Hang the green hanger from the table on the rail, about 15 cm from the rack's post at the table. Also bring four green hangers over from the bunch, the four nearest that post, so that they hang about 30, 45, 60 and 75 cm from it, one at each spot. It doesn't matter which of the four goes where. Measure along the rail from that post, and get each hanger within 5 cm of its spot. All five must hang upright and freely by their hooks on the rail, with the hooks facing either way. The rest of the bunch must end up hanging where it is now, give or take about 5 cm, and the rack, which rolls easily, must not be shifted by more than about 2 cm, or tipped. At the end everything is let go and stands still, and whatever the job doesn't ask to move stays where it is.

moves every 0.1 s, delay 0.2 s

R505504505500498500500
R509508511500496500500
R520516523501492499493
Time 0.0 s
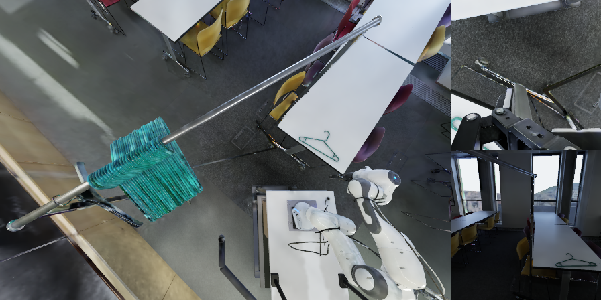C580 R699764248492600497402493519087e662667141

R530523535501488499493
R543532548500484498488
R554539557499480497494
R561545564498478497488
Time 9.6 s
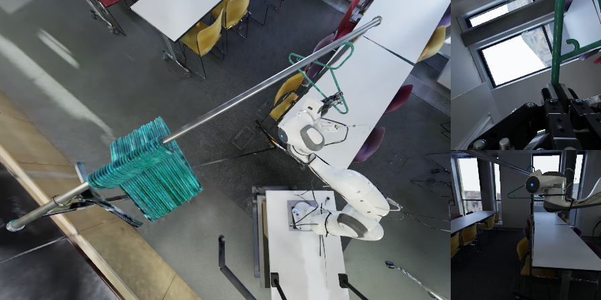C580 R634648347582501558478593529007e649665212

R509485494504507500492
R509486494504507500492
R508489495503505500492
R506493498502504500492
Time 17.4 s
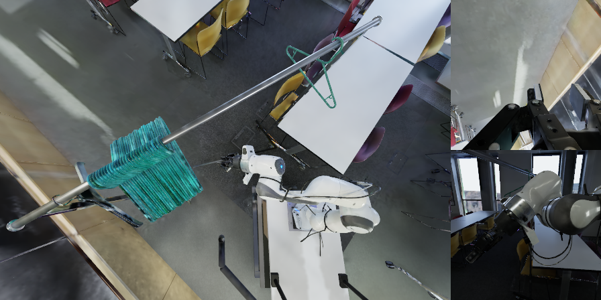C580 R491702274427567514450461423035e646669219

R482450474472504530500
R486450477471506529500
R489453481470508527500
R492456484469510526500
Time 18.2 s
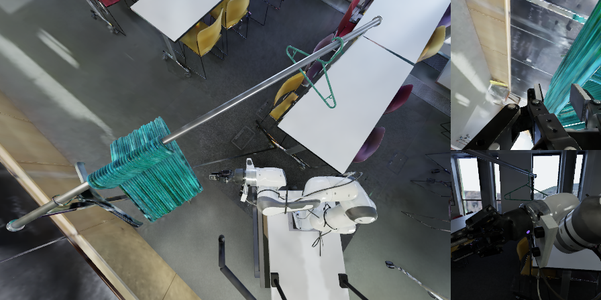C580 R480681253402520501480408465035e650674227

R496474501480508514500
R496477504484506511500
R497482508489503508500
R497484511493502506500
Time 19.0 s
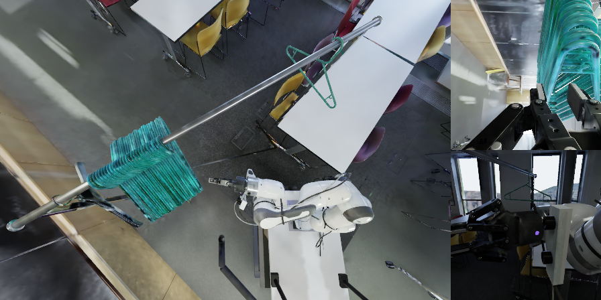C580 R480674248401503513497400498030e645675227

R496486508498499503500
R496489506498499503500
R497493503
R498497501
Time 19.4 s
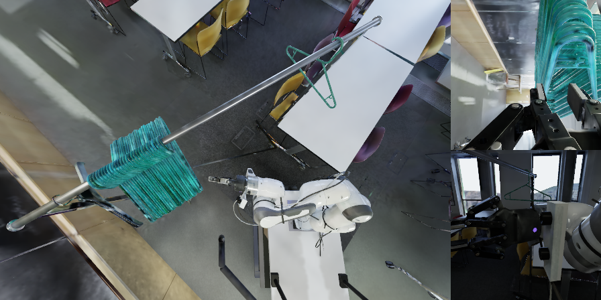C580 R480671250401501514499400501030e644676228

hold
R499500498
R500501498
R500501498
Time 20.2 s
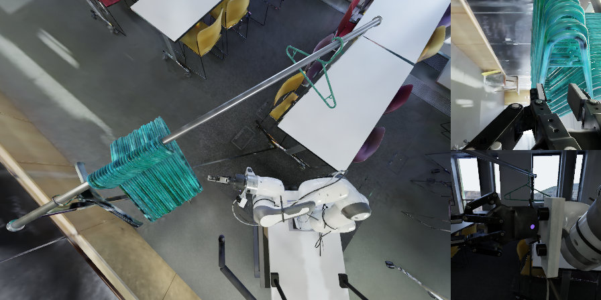C580 R479670250401499513501400502030e644677229

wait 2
R495501498
R488502494
R479502490
R471501486
R471499487
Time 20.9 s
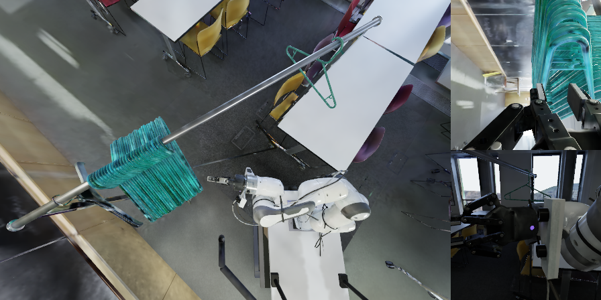C580 R478671249401500512500400501030e642677229

R473496489
R483494496
R491493501
R497494504
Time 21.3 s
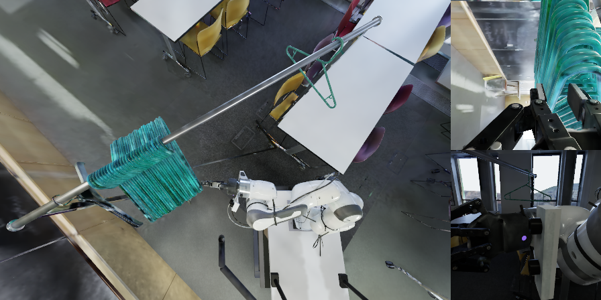C580 R470672244401500511500400501030e636678227

R499495505
R499497503
R499498502
R499498500500502499470
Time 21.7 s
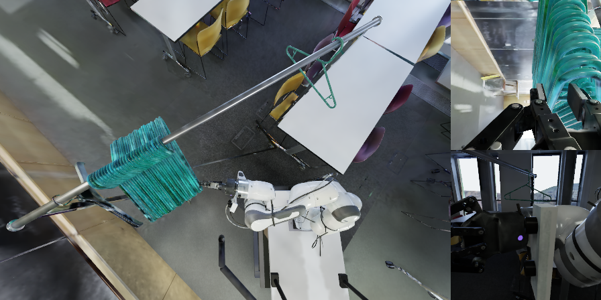C580 R468671244401499511501400501030e634679226

R500497499501502499470
R501497499501501499472
R502498499501501500483
R502500500500500500493
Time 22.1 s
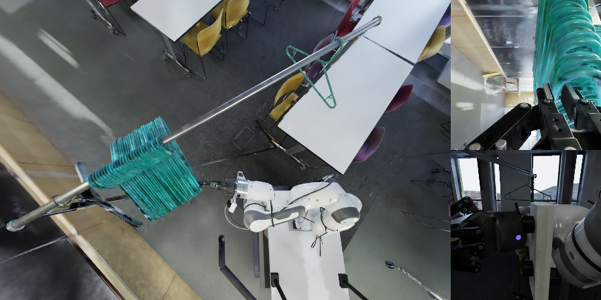C580 R468671245401500513501400501012e633678225

R501502501500500500493
R504496502499500500494
R507488503
R519477505
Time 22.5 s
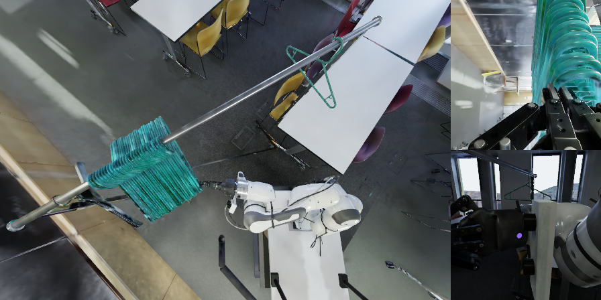C580 R468670244401500513500400500006e633677224

R530467507
R546468514
R558476520
R568491528
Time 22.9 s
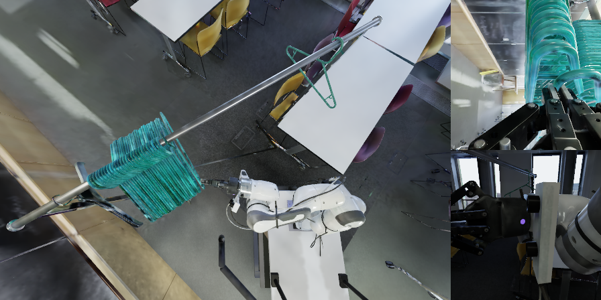C580 R471665247401499514502400501006e636675223

R573501534
R576504536
R577500536
R578493534501496503494
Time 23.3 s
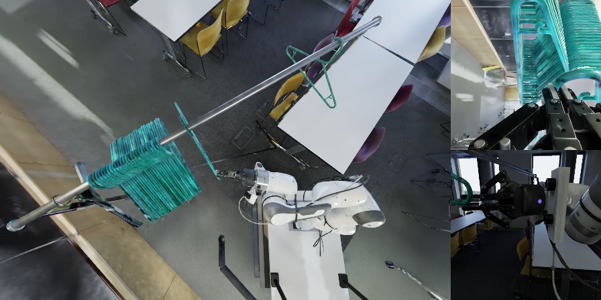C580 R491660258401501516499400501006e655671225

R580487533501496504494
R582482532501496505494
R583480533502496506493
R584478534503496506493
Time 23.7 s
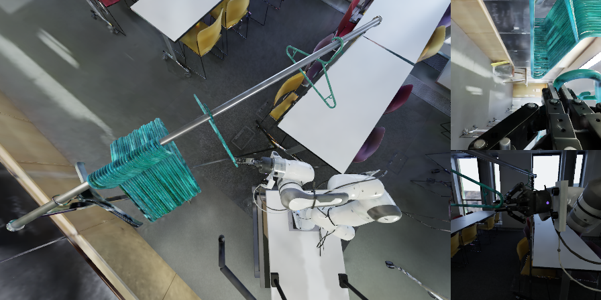C580 R511664273401505516495400503006e675673229

R585477534503496507493
R586476535503497507493
R587475535503498507493
R587475535504498507493
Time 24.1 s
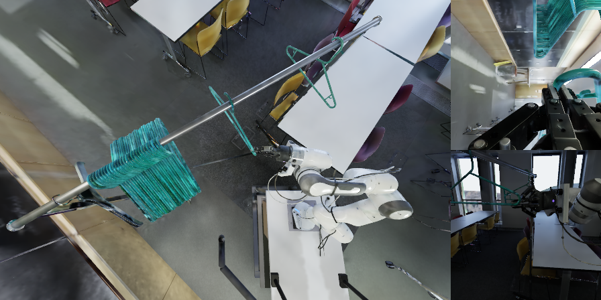C580 R529665284401506515494400504006e691678230

R586475536504499507493
R585475536504499507493
R585475536505499506493
R584474538505499506493
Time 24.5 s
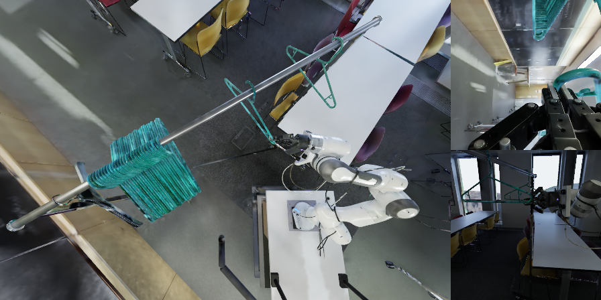C580 R555665299401506514495400505006e709687228

R584474540506499505493
R583476541506499505493
R582477542506500505493
R575483541507500504493
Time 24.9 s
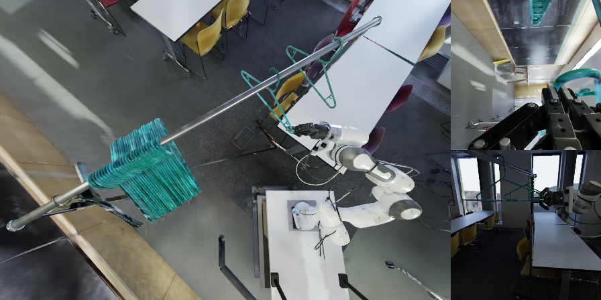C580 R577664312401504513497400507006e719694224

R568489539507500504493
R546500530507500503493
R527509522506500503493
R513512512506500503493
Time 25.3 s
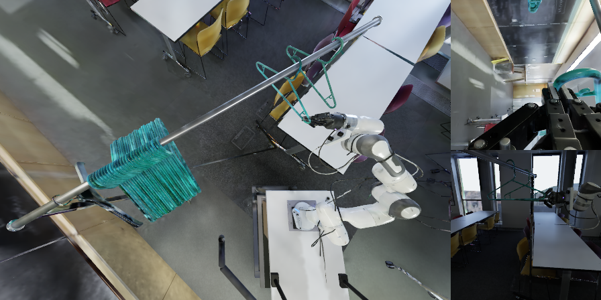C580 R597665324401503513498400506006e725700223

R507510506506500503493
R506504503505501502493
R508498502504502502493
R509495502504502502493e507514502
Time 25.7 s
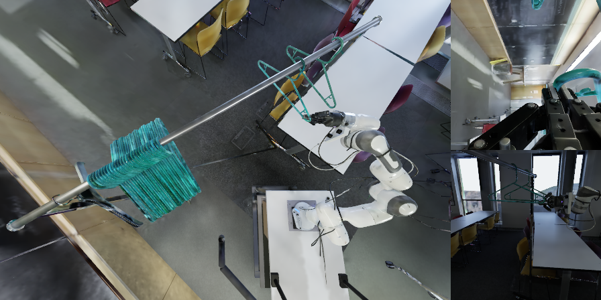C580 R599671328401502511499400505006e726704225

R510495502504502501493e506513501
R510494502504502501493
R509494501503502502493
R508493501502502502493
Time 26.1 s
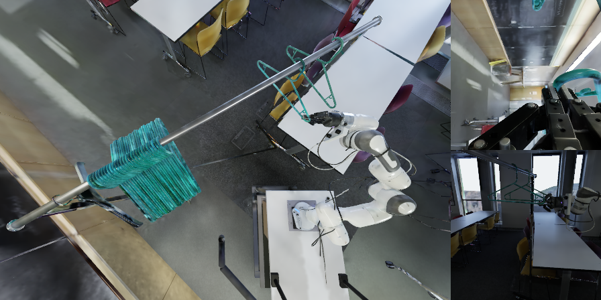C580 R599672328401502511499400503006e726705225

R506492500501502503493
R504492500501502502493
R502493499
R501495499
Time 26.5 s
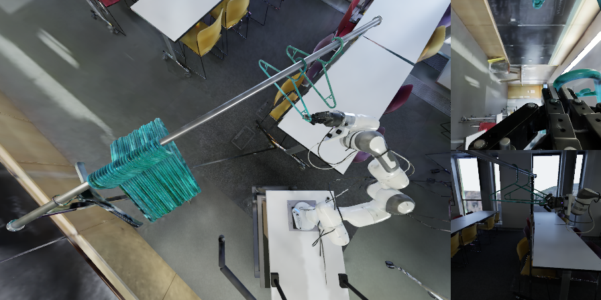C580 R601672329401501512499400502006e727707226

R500496499
R501498499
hold
hold
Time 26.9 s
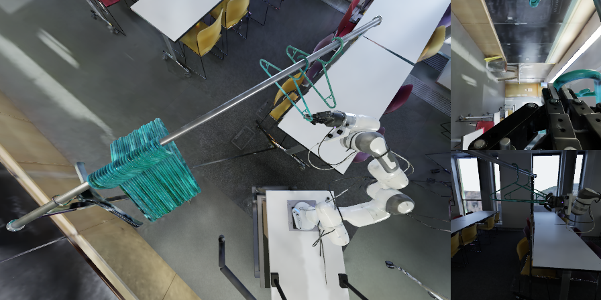C580 R601670328401500513501400501006e727708226

R500501500500500500523
R500501500500500500523
R499500500500500500523
R499500500500500500513
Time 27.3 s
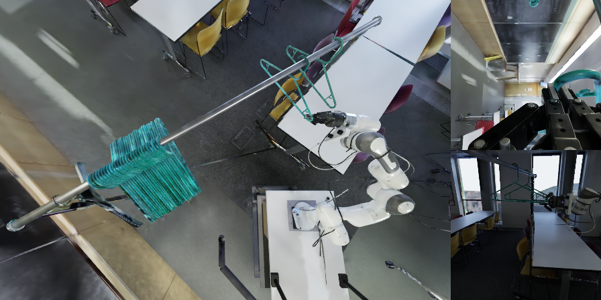C580 R602670328401500513501400501011e727708225

R508501499
R516501498
R531501493
R542501486
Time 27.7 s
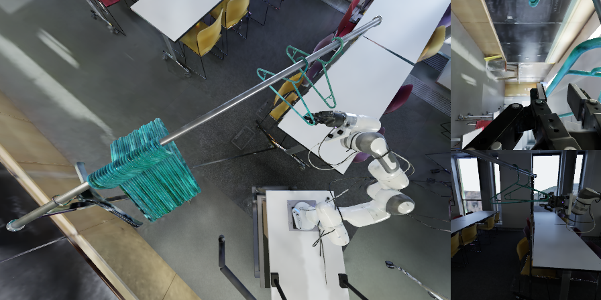C580 R602670329401500514501400501030e728708225

R542501464
R539502445500497500500
R510502430499496500500
R483503423499496500500
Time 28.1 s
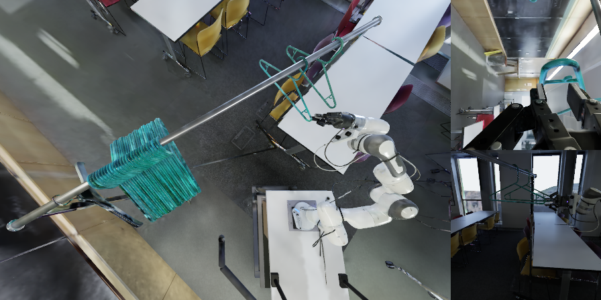C580 R613670326401500516500400500030e733709218

R450503428499496501500
R428503439499498502500
R415502449e485479515
R411502458e477472526
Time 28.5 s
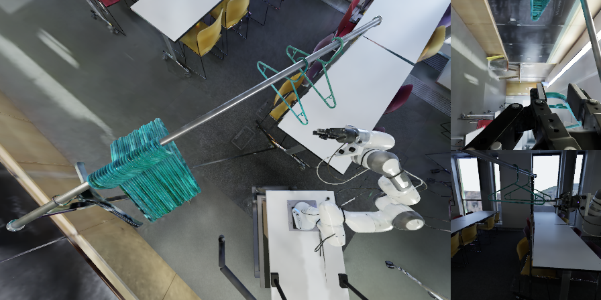C580 R609670305401501514499400499030e738710207

R410501465
R409501471
R409500473
R408499474
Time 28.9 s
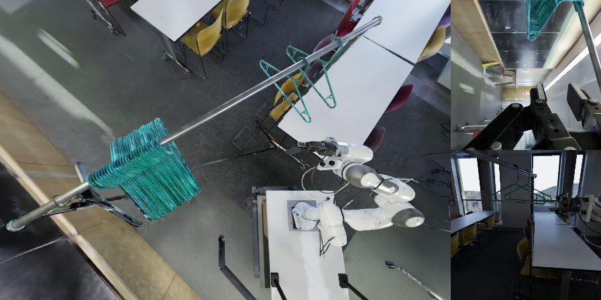C580 R586670291401498512502400501030e734706212

R408498474
R408498474
R407497477499502498500
R406496480499502498500
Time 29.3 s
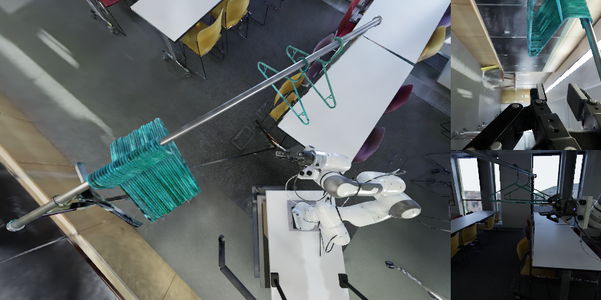C580 R556671277401498511502400500030e718696227

R405494481499502498500
R404493481499503498500
R403492481499503499500
R402491480500504499500
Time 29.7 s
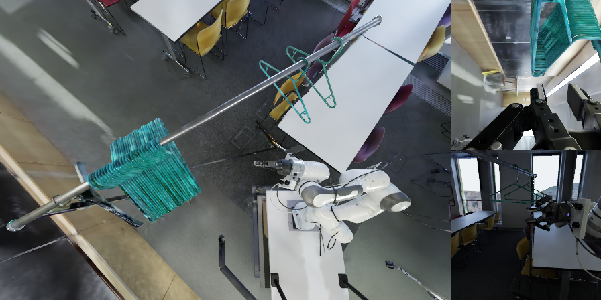C580 R530673266401499510501400501030e696687236

R403489480500504499500
R404488480500504499500
R415485483500504500500
R425483487500504501500
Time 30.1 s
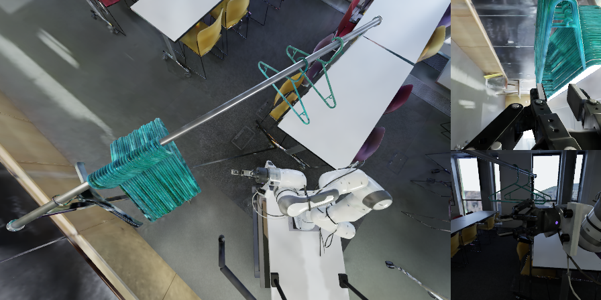C580 R506674257400500510500400501030e672681239

R443482493500504501500
R458484498500503501500
R475486504
R487488507e487492484
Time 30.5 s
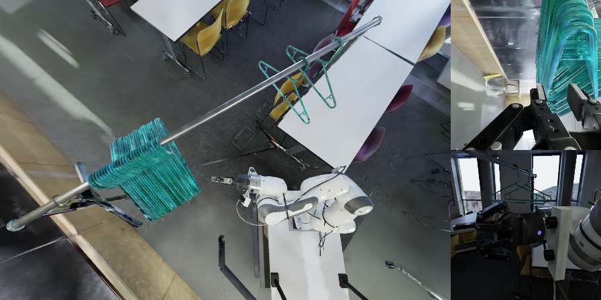C580 R482674249401500511500400501030e647679234

R493492507e493492487
R495494505
R495495502
R495495500
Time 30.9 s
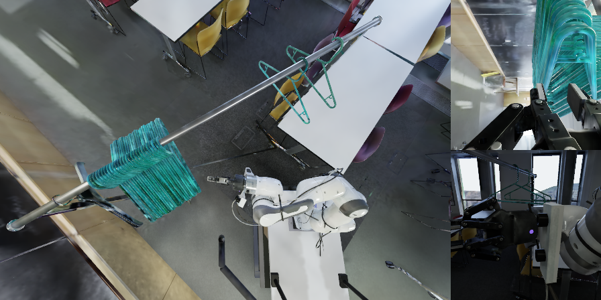C580 R478672250401499513501400501030e643679231

R495495499
R496498498
R497500499
hold
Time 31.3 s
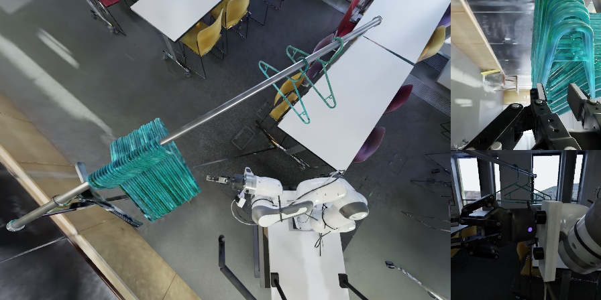C580 R477671250401499513501400501030e642678230

R500502500
hold
hold
hold
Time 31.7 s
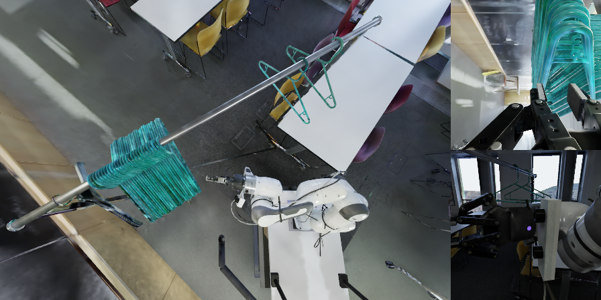C580 R477670250401500513501400501030e641677228

R494501495
R488500491
R480499485
R474498481
R474496482
R477496485
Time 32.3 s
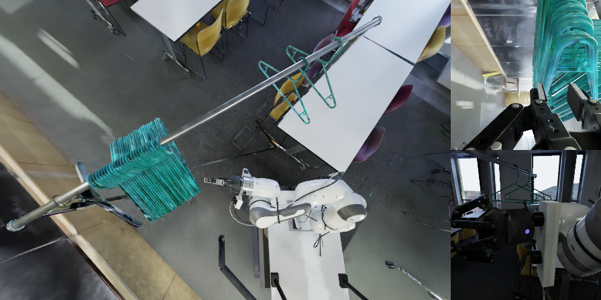C580 R473671247401500512500400501030e639677227

R486496493
R493497499
R498499503
R500502504
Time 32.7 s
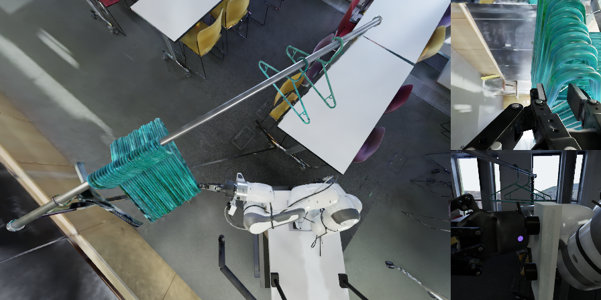C580 R467670242401499511501400500030e632678224

R500504503
R500504501
R500503499500501499470
R500502498501501499470
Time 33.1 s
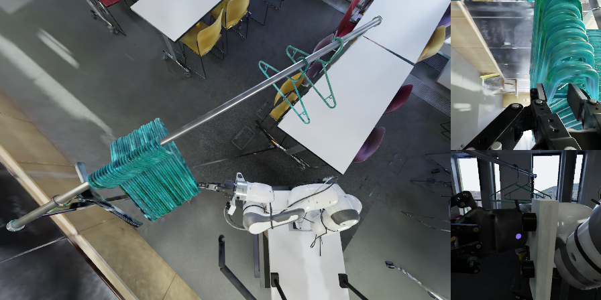C580 R467669243401499512501400501030e632678223

R500501499501501499473
R500501500501501500483
R500500501501500500493
R500500501501500500494
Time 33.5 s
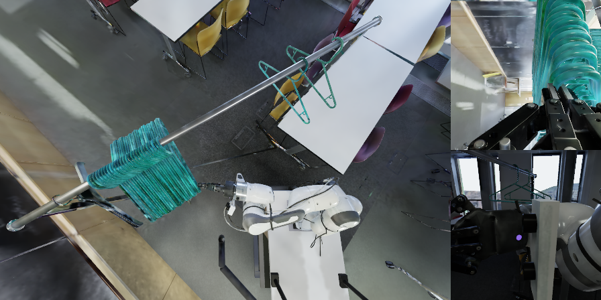C580 R467670242401500513500400501006e631677222

R503493502500500500494
R507485504
R519474506
R531466508
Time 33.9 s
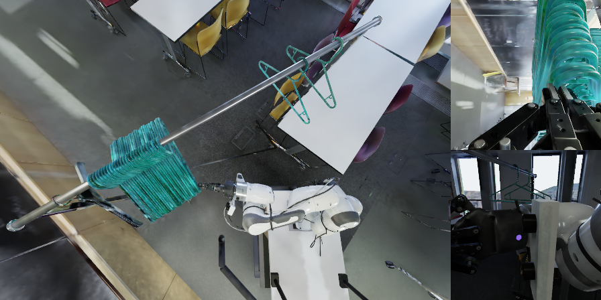C580 R467670243401500513500400501006e631677222

R548468516
R560478522
R570494530
R574505535
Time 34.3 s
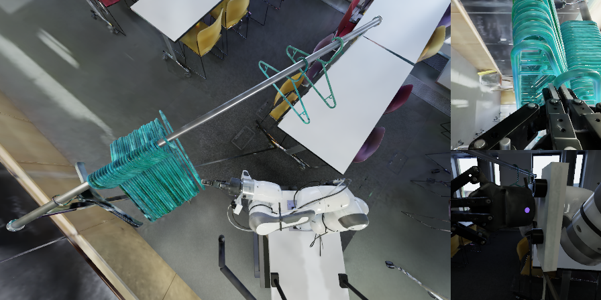C580 R475658247401498514503400500006e640673222

R577507537
R578503536
R580497535500496502494
R582491534500496504494
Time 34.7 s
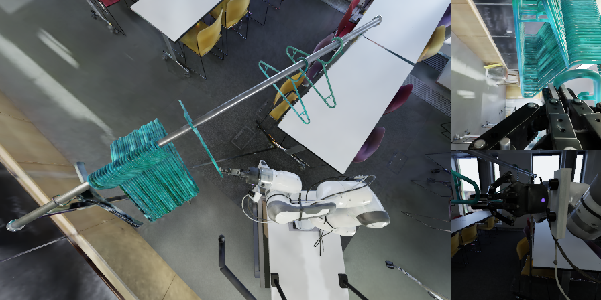C580 R493659259401502516498400501006e657670224

R583487533501496504494
R584484533501496505494
R585483533502496505494
R586482533502496505494
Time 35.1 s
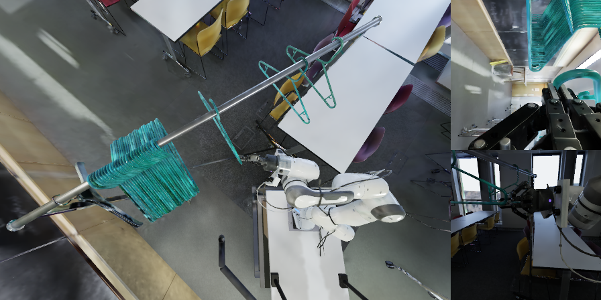C580 R516662275401505516496400503006e680674229

R586482532503496505494
R586481532503497506493
R586480533503497506493
R585480533503498505493
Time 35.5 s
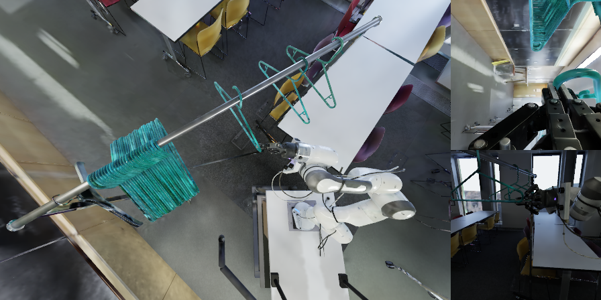C580 R536663288401505515495400504006e696680229

R579485531504498505493
R572488530504498505493e543540497
R549499522504498504493e530537505
R528509516504499504494
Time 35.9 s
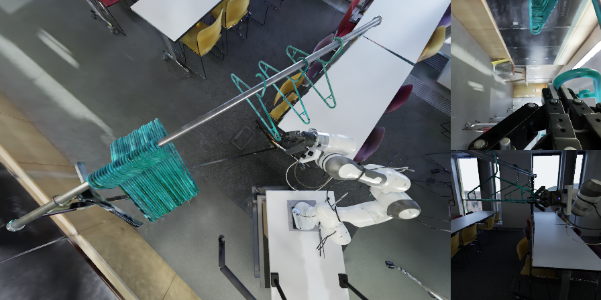C580 R558664301401504514497400505006e711688227

R512511507504499504494
R505511501504499504494
R505503498504500503494
R507496499503501503493
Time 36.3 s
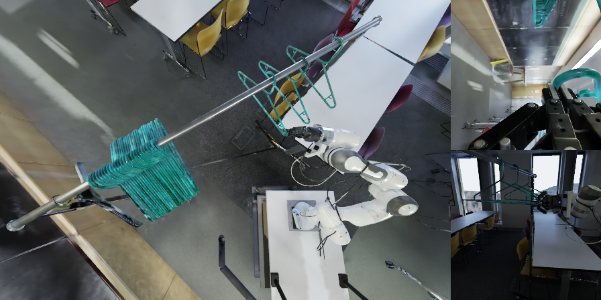C580 R569670308401503513497400504006e718696228

R508493499503502503493
R508492499503502502493
R508492499503502502493
R508492499503502502493
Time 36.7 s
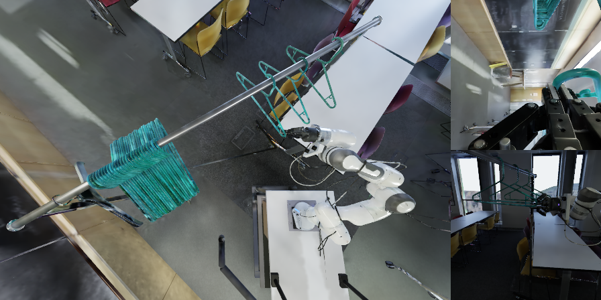C580 R568672308401502511498400504006e718699230

R508492499502502503493
R507493499501501503493
R506493498
R505493498
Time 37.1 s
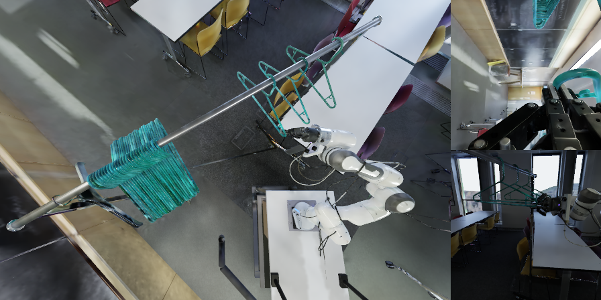C580 R569672308401501512499400501006e719700230

R503494498
R501495499
R499498499
hold
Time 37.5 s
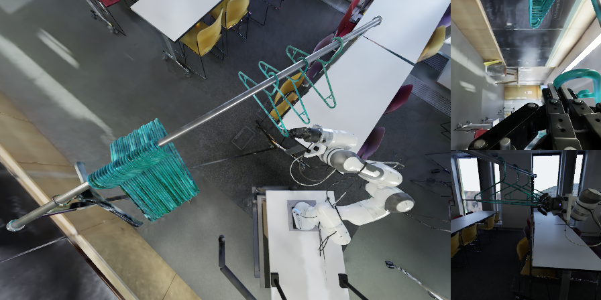C580 R570670308401499513501400501006e720702230

R498501501
R498501502
R499501502500501499524
R499501501500501499524
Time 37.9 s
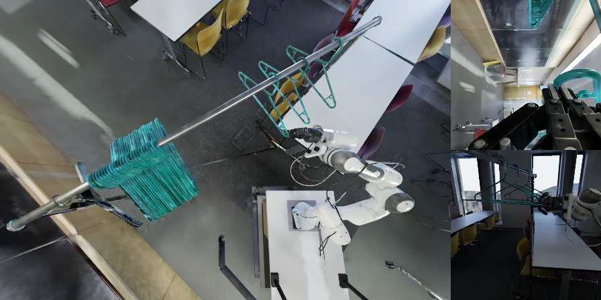C580 R570670307401499512501400501006e720702230

R498501501500501499523
R498501500500500499513
R506501500
R515501499
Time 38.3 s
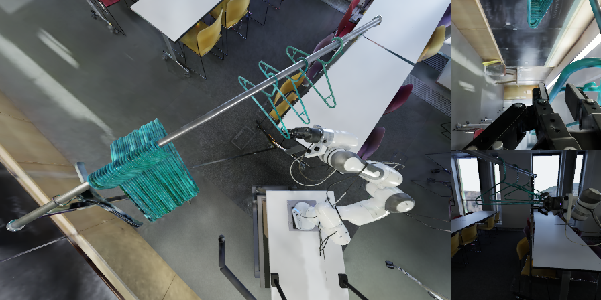C580 R571669308401499513501400501028e720702230

R529501494
R541502488
R544503467
R542503448
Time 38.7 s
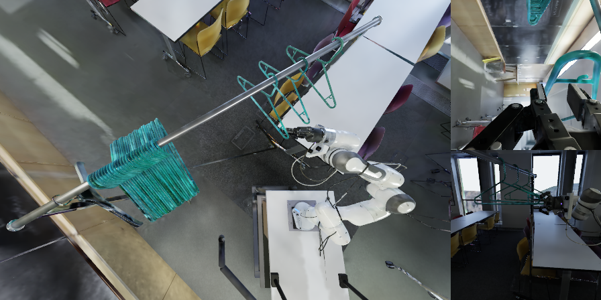C580 R574669308401499515501400501030e722702227

R518503431500497500500
R494503422500496501500
R462502427500497501500
R439501438499498502500
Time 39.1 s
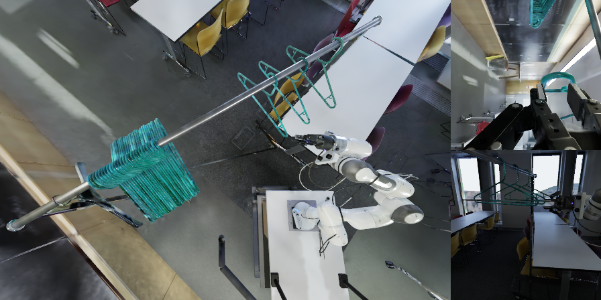C580 R583669297401501515499400500030e730702217

R423501451
R414501462
R409499471
R408498476
